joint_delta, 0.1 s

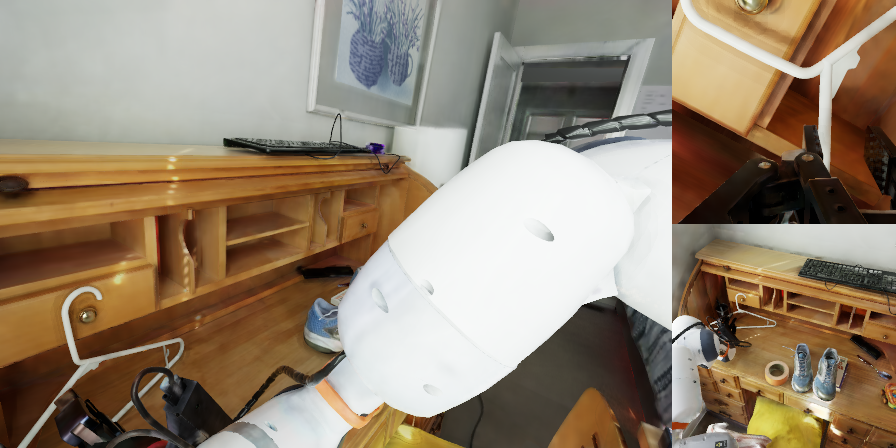R joints 35 65 -5 -80 -145 115 48, 788 348 103, 99 4 9, 10 -45 -89, 32. Camera 345 464 473, 52 -81 -26, -83 -56 9

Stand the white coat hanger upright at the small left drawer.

R536405494342508440538500
